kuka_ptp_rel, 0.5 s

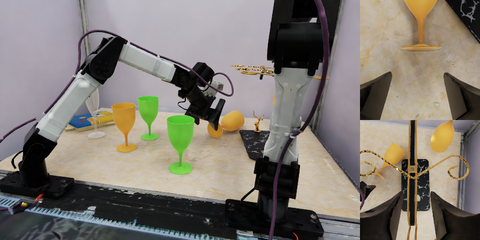R joints -12 80 92 -44 -15 -11, 387 -350 337, 85 9 -52, 11 -99 0, 44. L joints -48 133 108 -20 -13 -10, 421 -114 79, 62 -37 -69, -52 -85 -1, 86. Camera -473 -203 403, 92 20 -33, 22 -98 0

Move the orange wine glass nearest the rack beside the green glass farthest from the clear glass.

R: PTP_REL {A1 -0.10, A2 -0.37, A3 -0.65, A4 0.57, A5 -0.37, A6 -0.14}
R: GRIP(43.8)
L: PTP_REL {A1 0.00, A2 0.00, A3 0.00, A4 0.13, A5 0.00, A6 0.00}
L: GRIP(86.7)
